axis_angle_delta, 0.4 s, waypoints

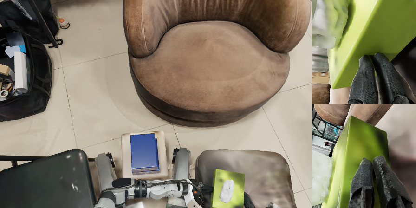R 140 -364 507, 91 32 -28, -6 -56 -83, 0. L 161 -239 503, 3 -93 -37, -39 33 -86, 0. Camera 64 -18 1524, 40 0 -92, 2 -100 1

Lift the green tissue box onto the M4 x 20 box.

right position: 8.1 11.1 0.7; rotation: 0.58 -0.06 0.81 27.3
left position: 5.8 10.0 1.7; rotation: 0.19 0.00 0.98 9.8
